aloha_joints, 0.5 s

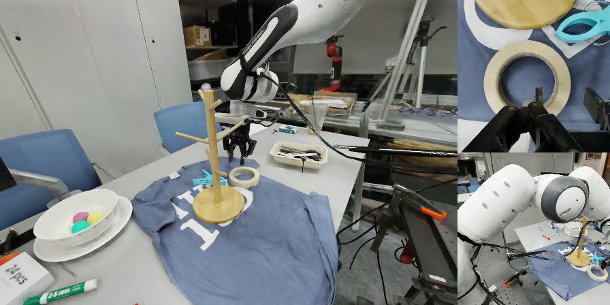R joints -13 54 -3 -81 23 129 67, 689 -132 65, 0 27 -96, 99 -12 -3, 49. Camera 394 410 414, 46 -76 -45, -87 -50 -5
[-0.225, 0.948, -0.049, -1.414, 0.395, 2.251, 1.166, 0.56]

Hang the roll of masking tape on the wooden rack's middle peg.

[-0.215, 1.016, -0.037, -1.395, 0.414, 2.326, 1.161, 0.56]
